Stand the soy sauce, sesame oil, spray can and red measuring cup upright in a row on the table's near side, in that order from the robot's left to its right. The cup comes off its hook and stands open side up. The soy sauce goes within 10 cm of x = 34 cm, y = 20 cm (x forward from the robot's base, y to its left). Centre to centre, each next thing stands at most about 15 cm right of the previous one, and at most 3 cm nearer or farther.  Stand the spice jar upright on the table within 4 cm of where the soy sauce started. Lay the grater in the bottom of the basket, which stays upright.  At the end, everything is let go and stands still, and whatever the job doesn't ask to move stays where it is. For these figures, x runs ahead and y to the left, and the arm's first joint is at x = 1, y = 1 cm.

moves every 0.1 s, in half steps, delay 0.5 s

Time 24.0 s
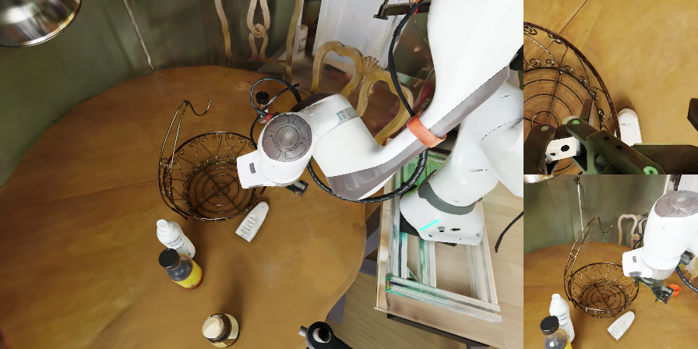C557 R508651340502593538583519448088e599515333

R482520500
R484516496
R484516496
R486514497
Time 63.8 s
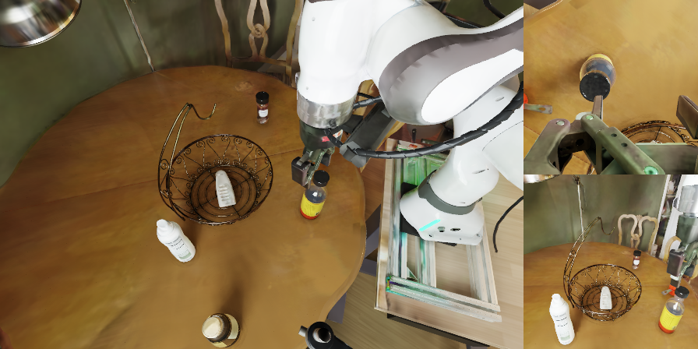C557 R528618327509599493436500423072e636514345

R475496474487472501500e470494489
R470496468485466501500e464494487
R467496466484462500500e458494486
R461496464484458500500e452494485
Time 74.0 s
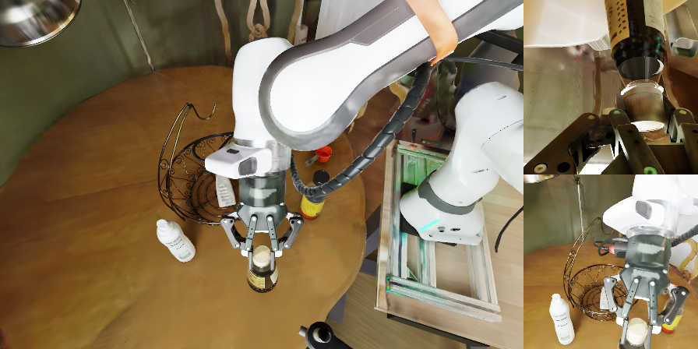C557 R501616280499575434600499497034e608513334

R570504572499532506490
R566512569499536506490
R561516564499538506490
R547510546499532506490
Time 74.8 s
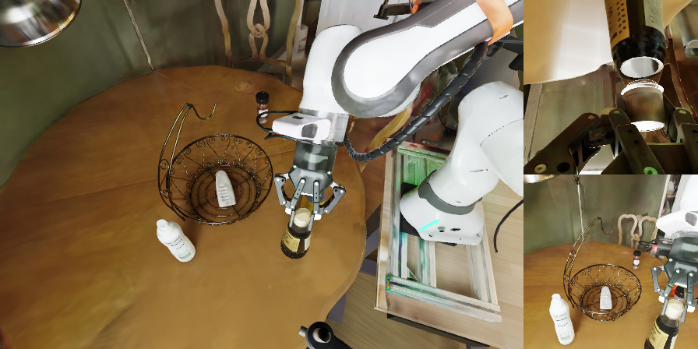C557 R520623301485575436597498475034e632513338

R504518517499516506490
R499512512501512506490
R496510509501508506490
R492510508501508506490
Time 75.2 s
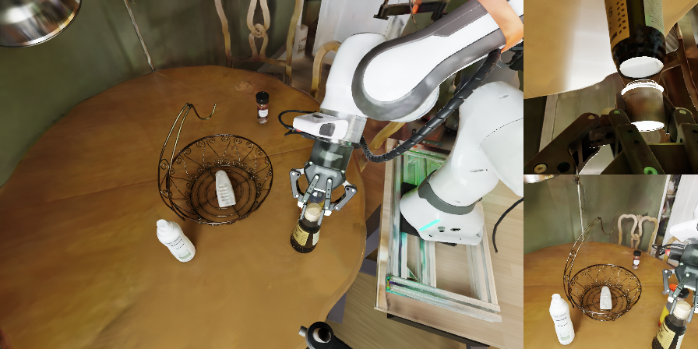C557 R525628305478575438593498464034e639514338

R490512506501506504490
R490516506501506504490
R491514504501506504490
R491508504501506504490
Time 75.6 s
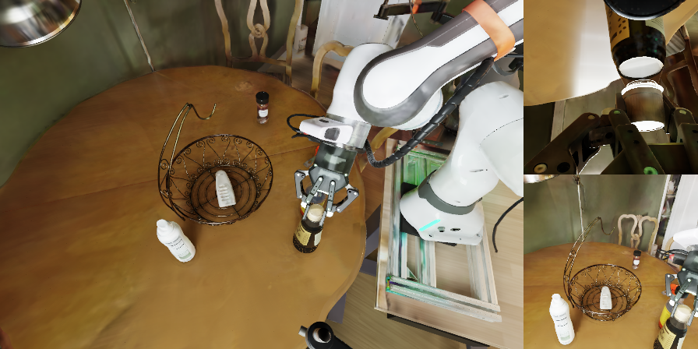C557 R527632307475575439592498460034e639514338

R491502504501506504490e499500494
R490496506501506504490e504500493
R490494506501506504490
R490494506501506504490
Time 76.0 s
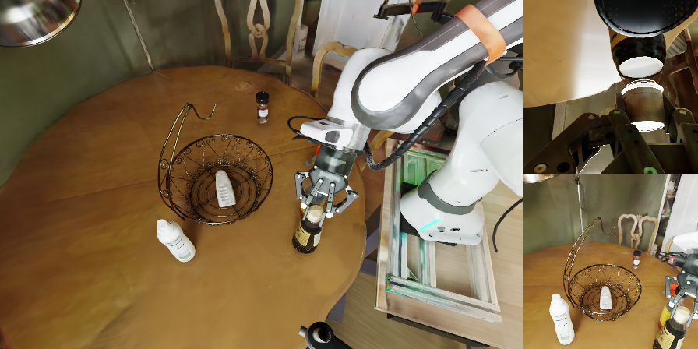C557 R527634307474575439592498460034e637514338

R492494506501506502490
R496496507
R499496506
R499496504
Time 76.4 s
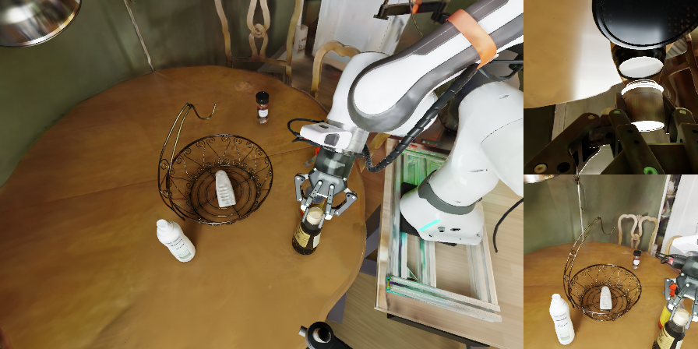C557 R527636307474574438591498460034e636513338

R500494500
R500496498
R502496499
hold
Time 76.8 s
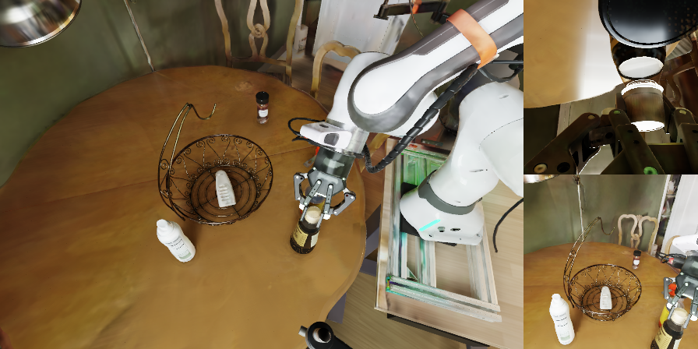C557 R526636308472575439591500458034e636513338

hold
hold
hold
hold
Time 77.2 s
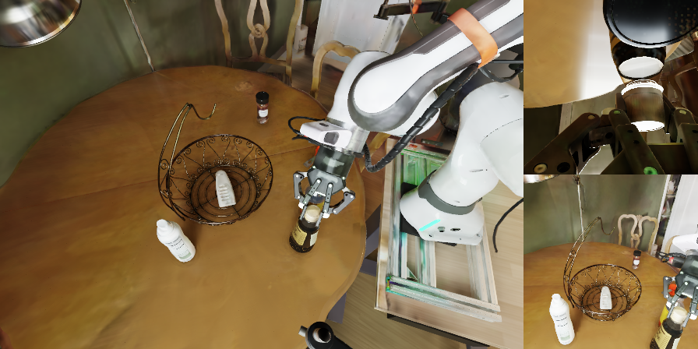C557 R526635308471574440590500457034e636513337

hold
hold
hold
R500502500
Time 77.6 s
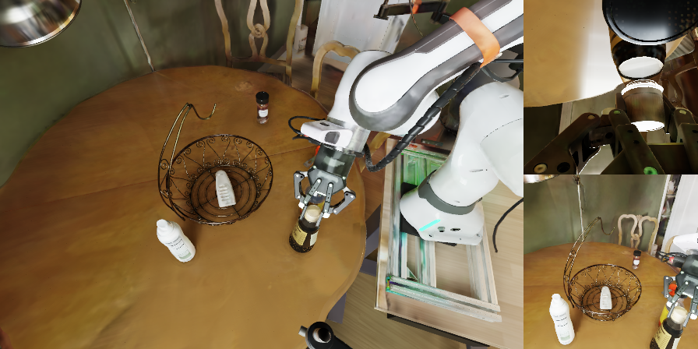C557 R526635308471574440590500457034e636514337

R500506500
R500506500500500500533
R498506500500500500533
R498506500500500500533
R500508500500498500525
R502496500500498498516
R504484499501498496508
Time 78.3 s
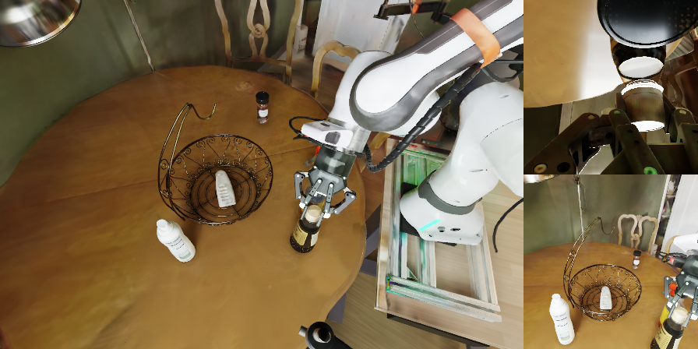C557 R527635308471574440590500457034e637514337

R503460503501500496517
R505440505501500496517
R504434526503510497515
R504436544503520495506
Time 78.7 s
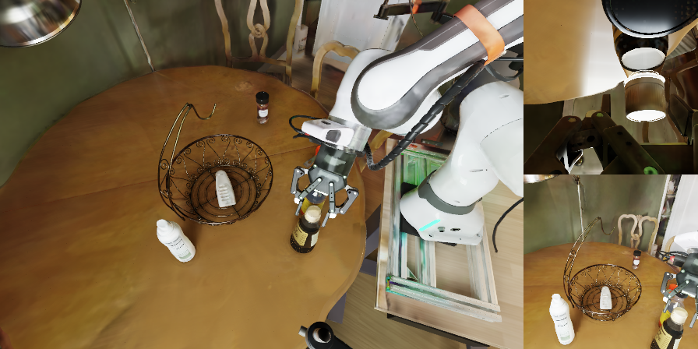C557 R526634308470574439590501457062e638514337

R507462539503518495500
R513486524503510495500e535514473
R518508510503502495500e513506480
R518520502504498493500
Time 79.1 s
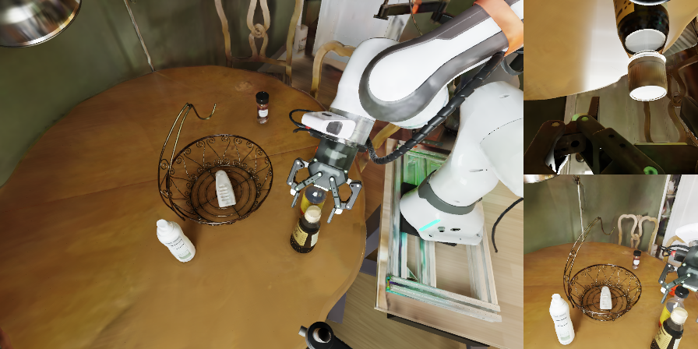C557 R525627308469574440589501455081e643515337

R516522502502498492500
R514520501502496492500
R510518502501498494500
R506512501
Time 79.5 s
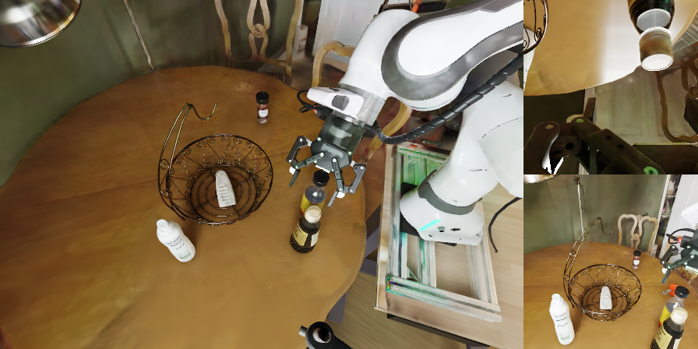C557 R523618313463573443585502447084e652518334

R502508500
R498506500
R498502501
hold
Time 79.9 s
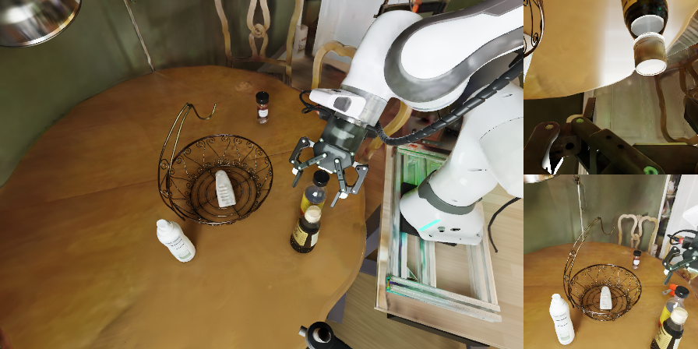C557 R525619313464574444585501447084e653519333

R496498501
R496496501
R496496499
R496496499
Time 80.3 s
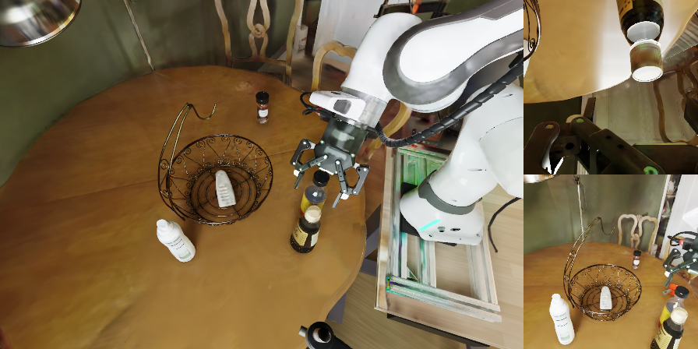C557 R526621313466575444585500447084e653519333

R496498499
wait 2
R492500508e490496500
R472496532500506500500e470488495
R444494571500514500500e438478492
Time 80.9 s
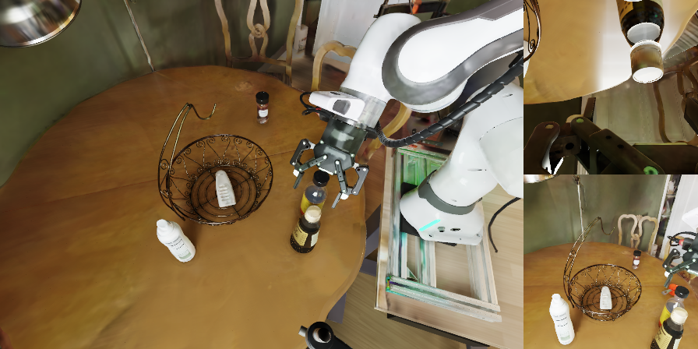C557 R526621314466575444585500447084e652518333

R413496619502522499500e401470491
R390504672502530499500e362464501
R376518722503536497500e327464521
R380536770503540497500e302472548
R413540708503526497500e343484548
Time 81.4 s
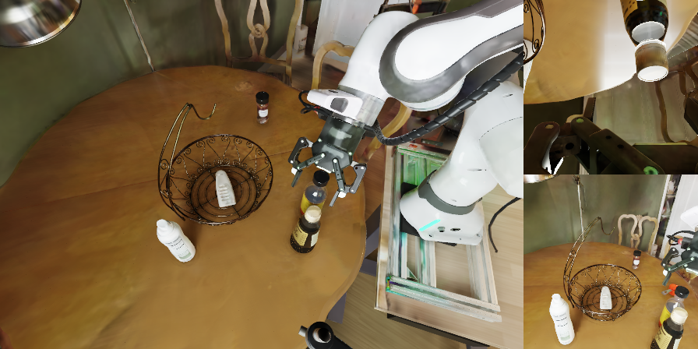C557 R524620315465575445584500446084e650518332

R426554729503528497500e340496571
R444568756503530495500e345512593
R460550700503522497500e386514576
R480564734505526497500e386526594
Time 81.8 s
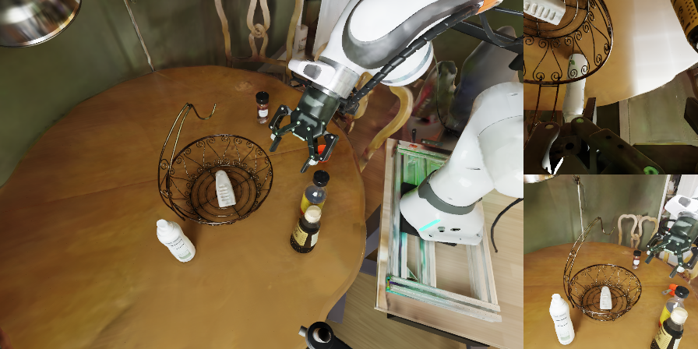C557 R510618340456576453573500432084e636514331

R502576747505528497500e393538607
R522586766505530497500e402550619
R520566698505520497500e431542595
R526566672504516499500e444544592
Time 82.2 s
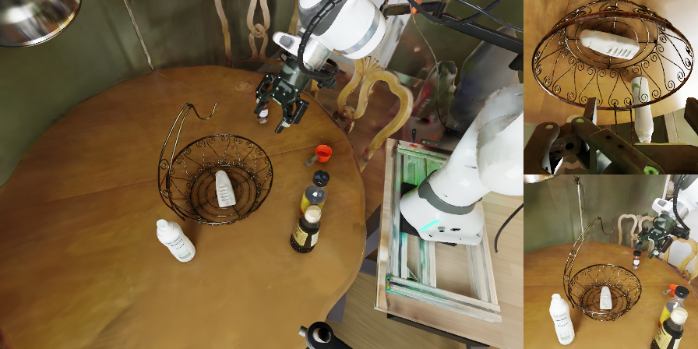C557 R501625375450578462559499419084e615513340

R522556635504512499500e460540577
R515538602504508499500e472532557
R506522563e484520535
R496506528
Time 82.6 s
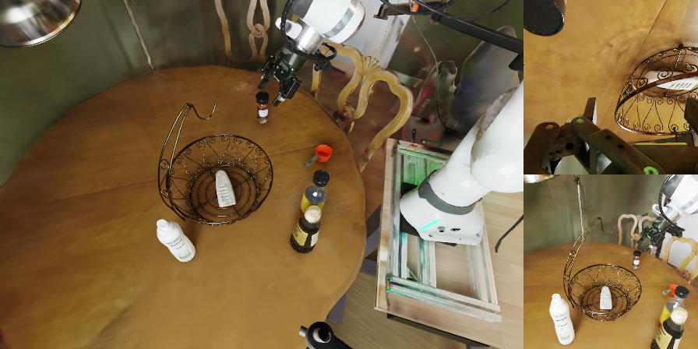C557 R503636411447580472544499410084e601517353

R488496506503496503500
R488490497503496503500
R493488496503496503500
R496490499
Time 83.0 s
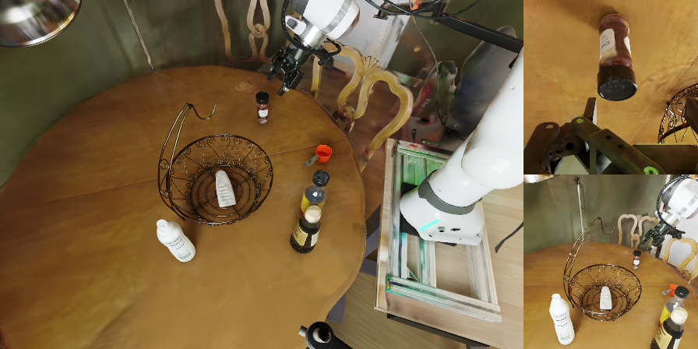C557 R509645432446581477536498407084e595522365

R499492498
R500494498
R500494498
R500494498
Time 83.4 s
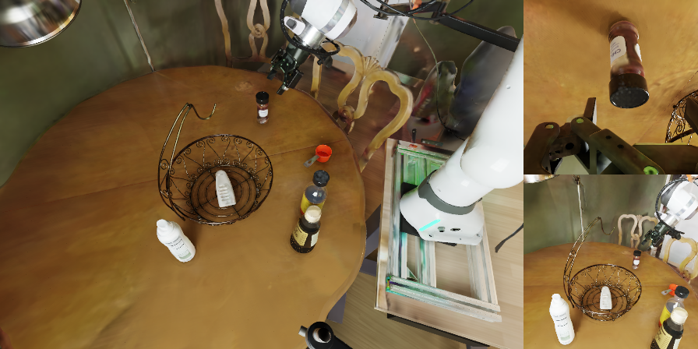C557 R508646435446581478535498407084e593524367

R500494498
R502494499
R502496499
R503498497
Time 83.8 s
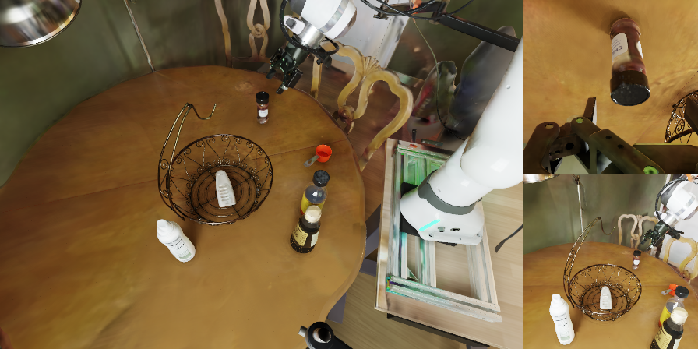C557 R508646435446581478537499407084e593524367

R503500497
R503502497
R503502497
R503502497
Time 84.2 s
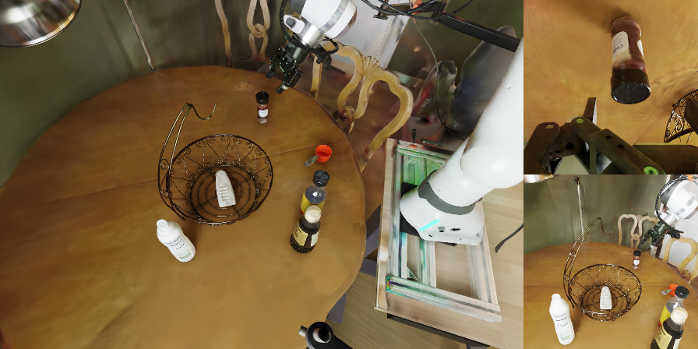C557 R507645435446581478537500407084e593524367

hold
hold
hold
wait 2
R486514497
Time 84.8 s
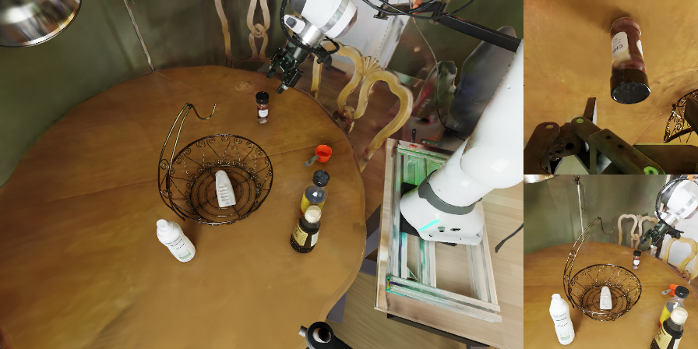C557 R508645435446581478537500407084e594524366

R474530496
R464546494
R462556497
R462560504
R465554508
R466546513
R468538515
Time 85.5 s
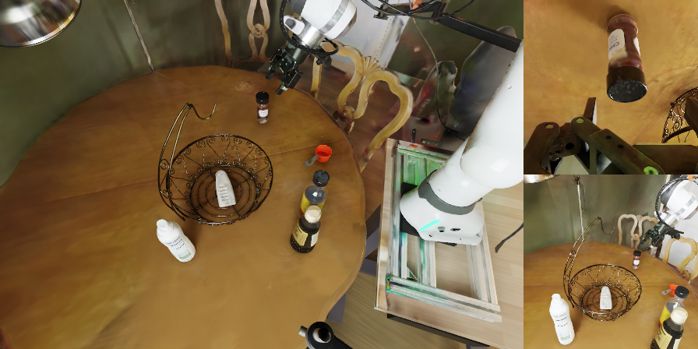C557 R507645433445581477537499407084e593524366

R468534515
R468534515
R470534516
R470534516
